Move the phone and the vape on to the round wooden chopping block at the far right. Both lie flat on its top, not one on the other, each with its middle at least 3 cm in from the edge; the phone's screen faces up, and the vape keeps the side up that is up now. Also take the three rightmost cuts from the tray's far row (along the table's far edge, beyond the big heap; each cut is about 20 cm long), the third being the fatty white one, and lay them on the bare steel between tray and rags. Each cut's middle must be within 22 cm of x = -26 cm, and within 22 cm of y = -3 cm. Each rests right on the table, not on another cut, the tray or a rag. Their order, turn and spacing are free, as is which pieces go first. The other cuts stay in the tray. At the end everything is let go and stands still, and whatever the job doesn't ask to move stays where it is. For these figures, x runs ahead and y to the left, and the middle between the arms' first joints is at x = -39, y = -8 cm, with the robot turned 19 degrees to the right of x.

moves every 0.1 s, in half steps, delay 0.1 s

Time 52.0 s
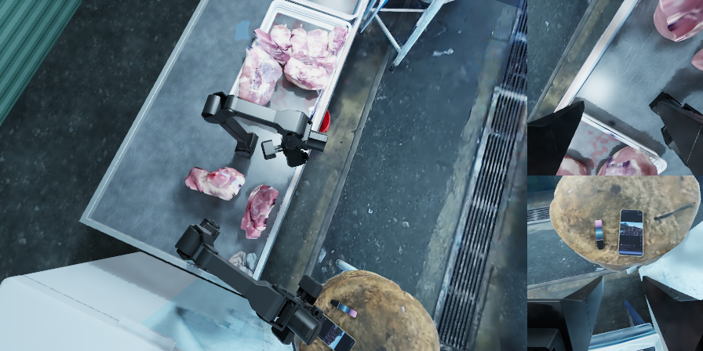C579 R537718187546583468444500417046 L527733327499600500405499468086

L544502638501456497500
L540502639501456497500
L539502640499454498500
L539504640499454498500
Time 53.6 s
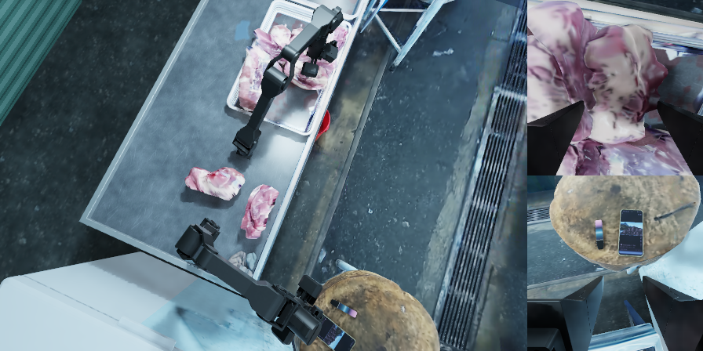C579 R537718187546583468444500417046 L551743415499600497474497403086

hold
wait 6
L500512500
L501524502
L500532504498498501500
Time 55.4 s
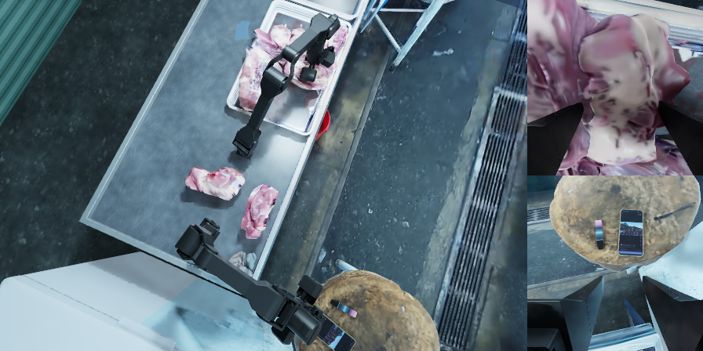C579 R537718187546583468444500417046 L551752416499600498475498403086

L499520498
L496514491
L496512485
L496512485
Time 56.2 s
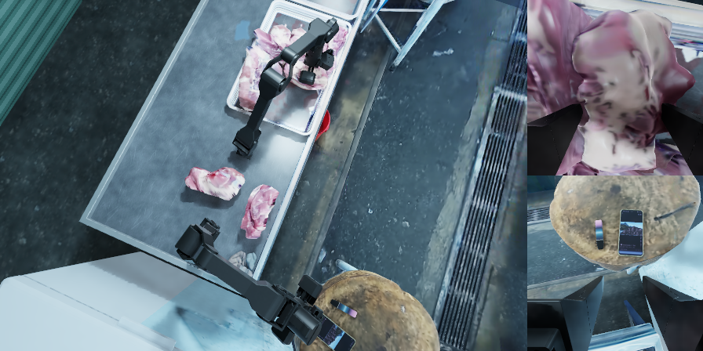C579 R537718187546583468444500417046 L551753414500600501475501403087

L497510488
L498514490
L498516490
L496518491
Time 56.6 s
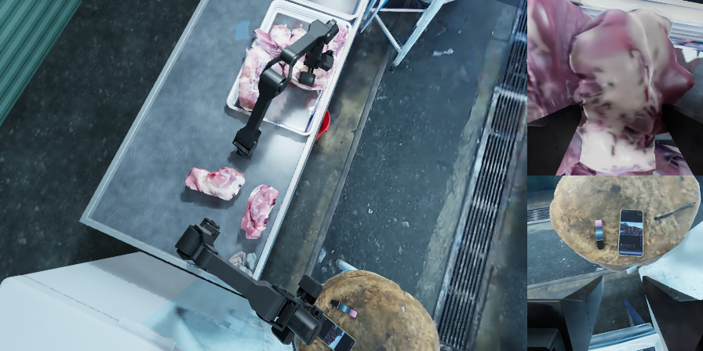C579 R537718187546583468444500417046 L551754414500600502475502403087

L497518488
L497518488
L496518491
L495520489
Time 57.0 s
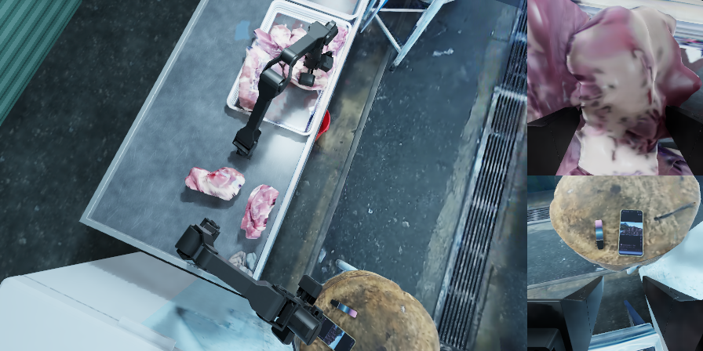C579 R537718187546583468444500417046 L551755414500600502475502403087

L497520488
L497518488
L497514488
L495512489
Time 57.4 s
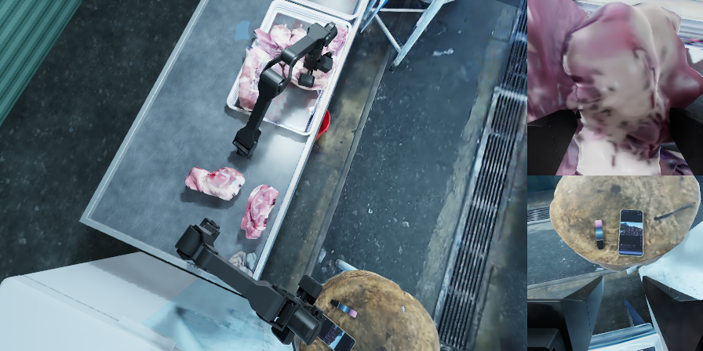C579 R537718187546583468444500417046 L551757414501600502475503403087

L495510489
L498510490
L498510490
L498510490
L498508490
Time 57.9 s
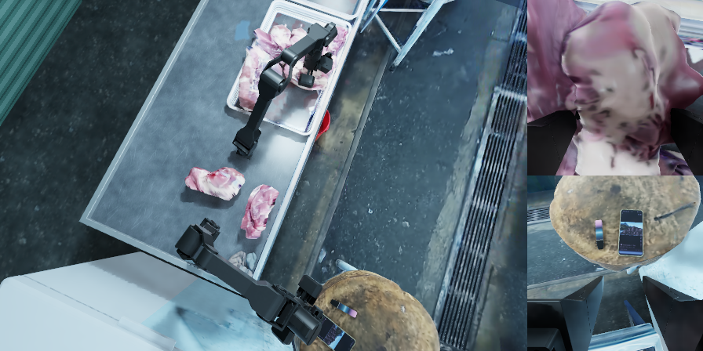C579 R537718187546583468444500417046 L551757414500600502475502403087

L497508488
L498508490
L496510491
L498510490
L498510490
L498506494496500502460
L500504500496500502460
L499502498491500504460
L502502504493500503460
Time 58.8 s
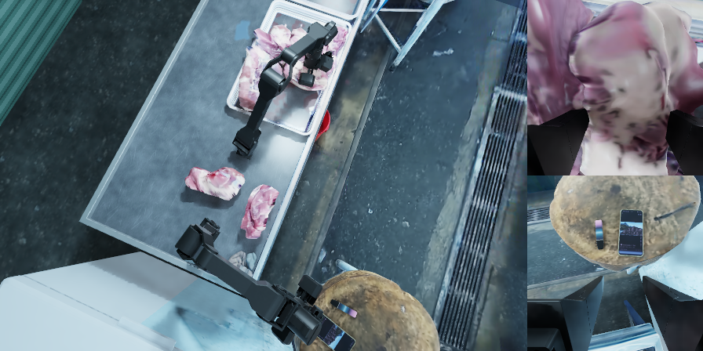C579 R537718187546583468444500417046 L551757415500600501476501403066

L500504500496500502460
L498504496498500501460
L497488493
L499470492
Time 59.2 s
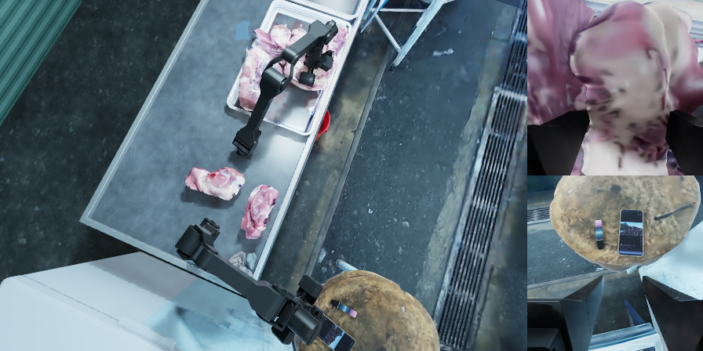C579 R537718187546583468444500417046 L551757416499600500476500403066

L499454494
L501438493
L504430494505500496490
L505428491504500494490
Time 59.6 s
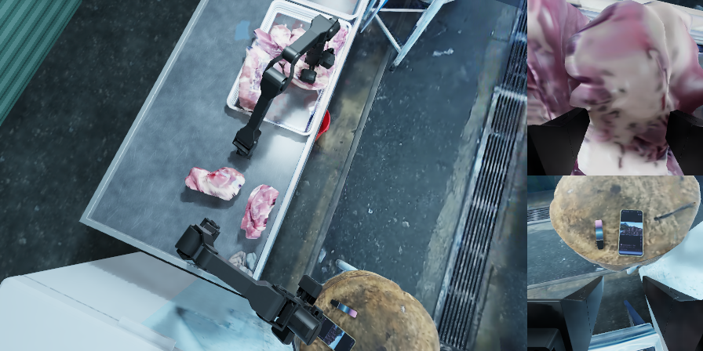C579 R537718187546583468444500417046 L551748414498600497475497403065

L506434489504500494490
L506436489507500495490
L503460492505500496490
L502480499
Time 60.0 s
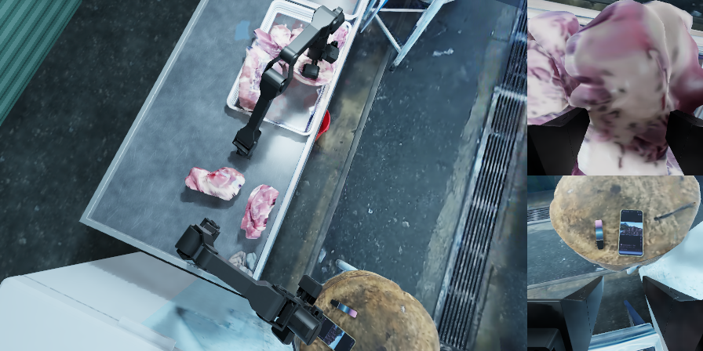C579 R537718187546583468444500417046 L552738411500600499475499403065

L499492503
L501494502
L501494502
L500492500
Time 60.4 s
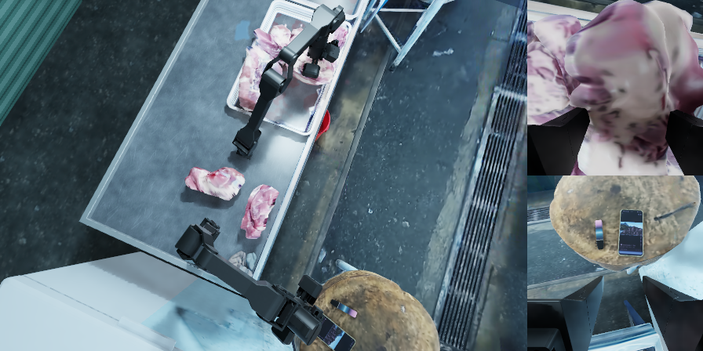C579 R537718187546583468444500417046 L552738412501600499476499403065

L500494500
hold
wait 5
L489500465501518502490
L479500431501536502490
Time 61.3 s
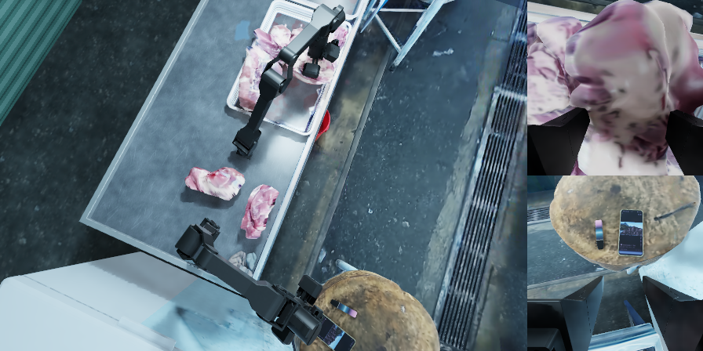C579 R537718187546583468444500417046 L551737410501600500473500404065

L472502399499554503490
L466500386500562500490
L463500379500564500490
L462502377499564503490
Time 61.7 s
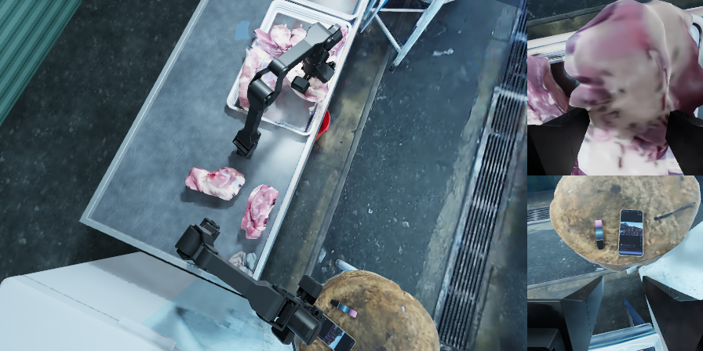C579 R537718187546583468444500417046 L544736388501600500437500423065

L463502379499564503490
L461502380499564503490
L463502379501564502490
L463502379501564502490
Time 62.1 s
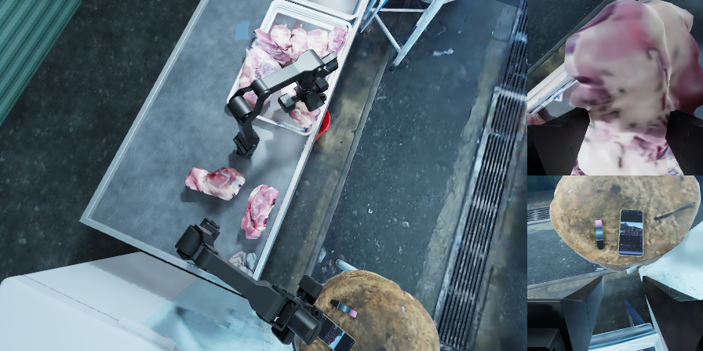C579 R537718187546583468444500417046 L537735363501600499409500458065

L462502381501564502490
L462502381499564503490
L461502380500564504490
L461502380500564504490
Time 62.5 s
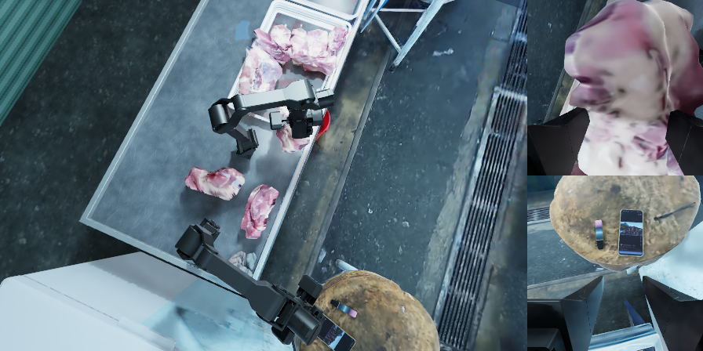C579 R537718187546583468444500417046 L530734338499600499400499502065

L463514388501560502490
L464526396501556502490
L473548438501534502490
L483564477501514502490
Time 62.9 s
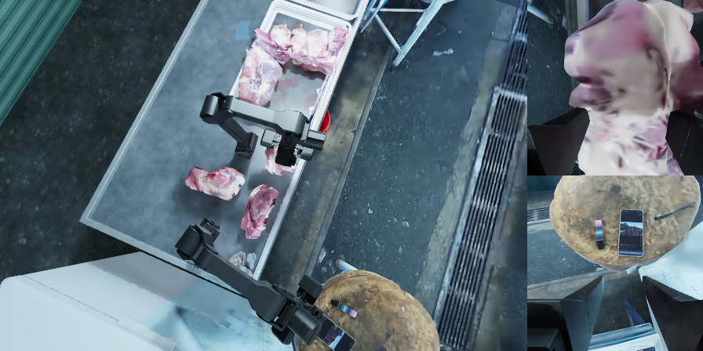C579 R537718187546583468444500417046 L522738318498600499407499537065

L487572501
L491570504
L493560503
L494552502
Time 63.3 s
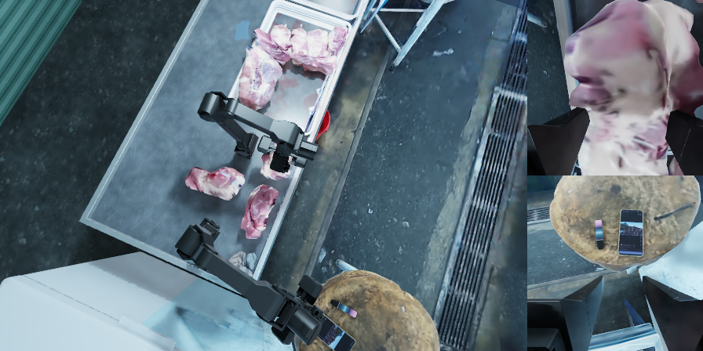C579 R537718187546583468444500417046 L520752319498600500407498537065

L496538502
L498530501
L500516500
L500508500
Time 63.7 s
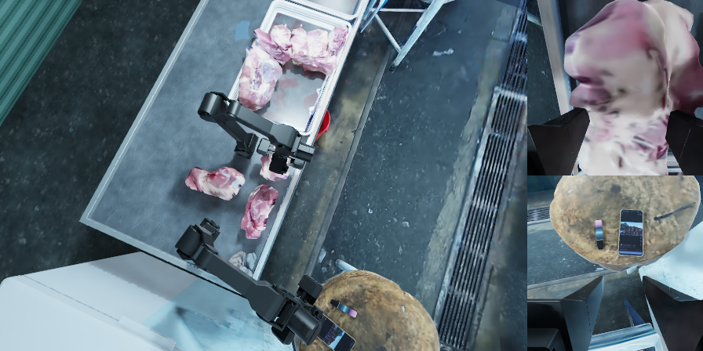C579 R537718187546583468444500417046 L520757319499600500407499538065

hold
hold
hold
L498502501501500502522
L498502501501500502522
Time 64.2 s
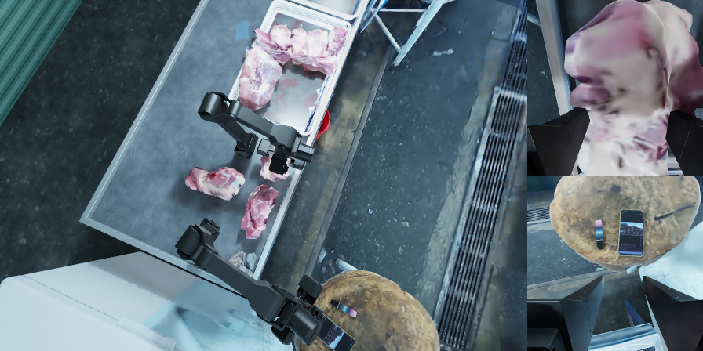C579 R537718187546583468444500417046 L520758319498600500407498538066

L498500501500500500521
hold
hold
hold
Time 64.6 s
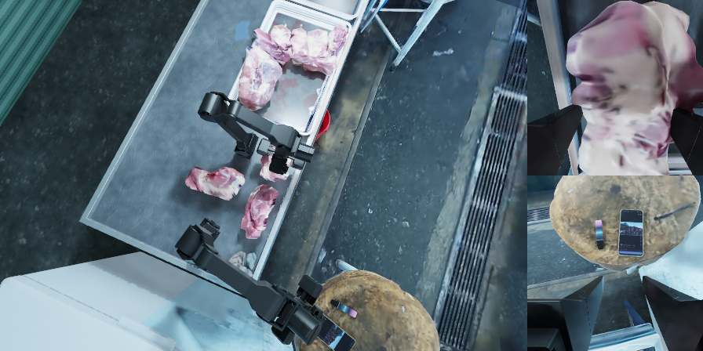C579 R537718187546583468444500417046 L520757319499600500407499538086

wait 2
L500480500
L500458500
L502430499
L500416500
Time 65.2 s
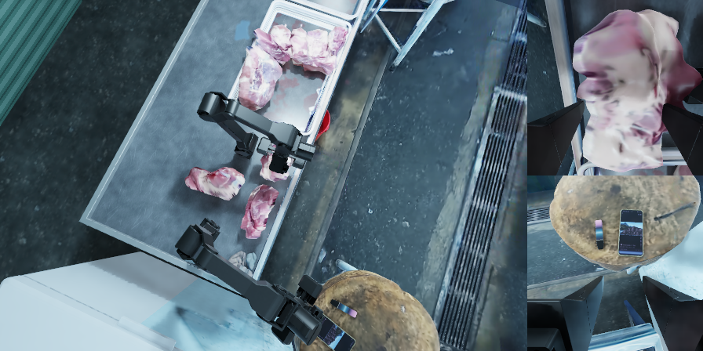C579 R537718187546583468444500417046 L520750319498600500407498538086

L514406503499500498500
L525406507500500496500
L547416508498500490500
L561426511496500486500
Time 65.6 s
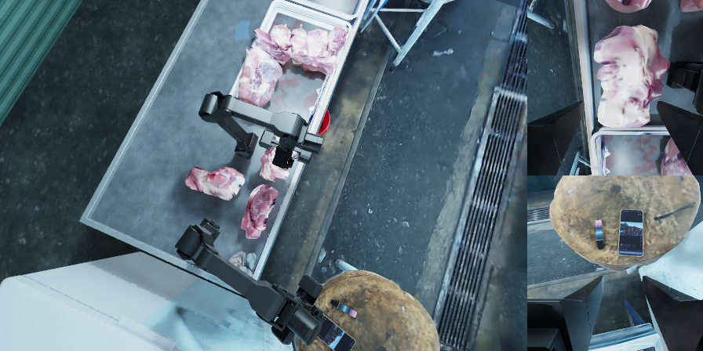C579 R537718187546583468444500417046 L525732320502600499407502537086

L555446511497500488500
L541460509499500492500
L519480503
L506494499
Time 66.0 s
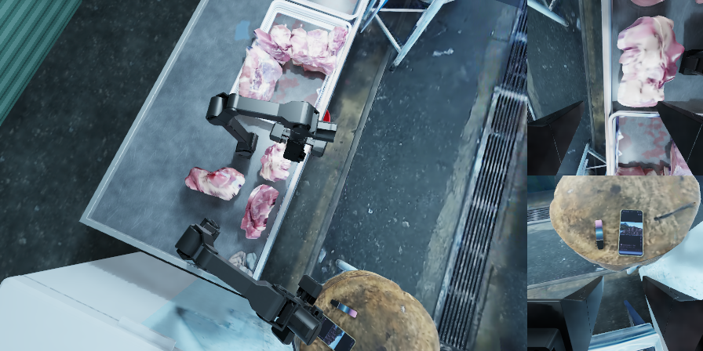C579 R537718187546583468444500417046 L534724322508600498408508537086

hold
hold
hold
hold
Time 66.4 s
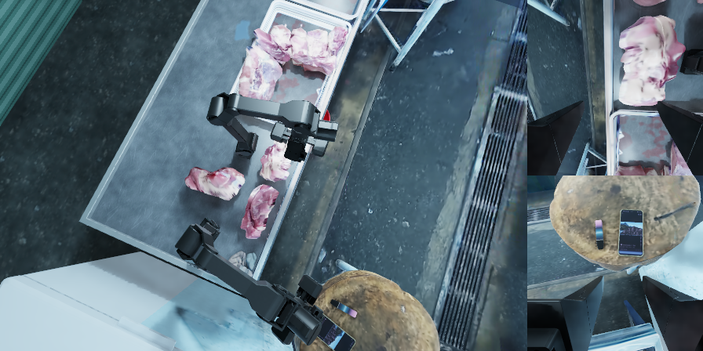C579 R537718187546583468444500417046 L534724322508600498408508537086

hold
hold
hold
hold
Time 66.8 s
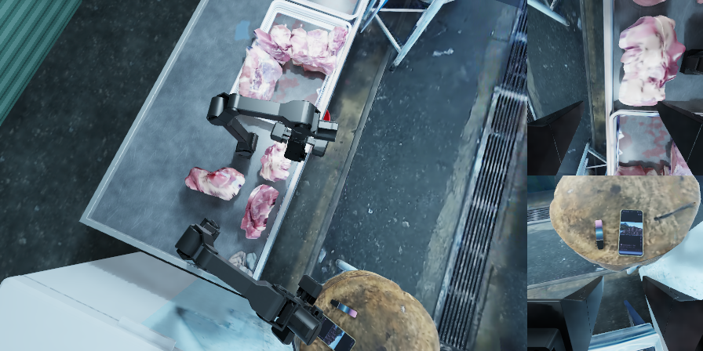C579 R537718187546583468444500417046 L534724322508600498408508538086

hold
hold
hold
hold
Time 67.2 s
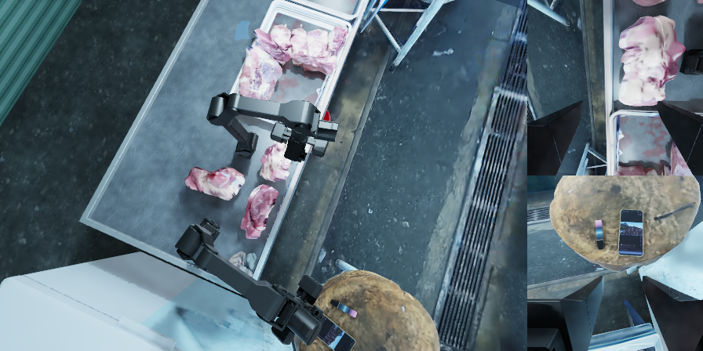C579 R537718187546583468444500417046 L534724322508600498408508538086

done
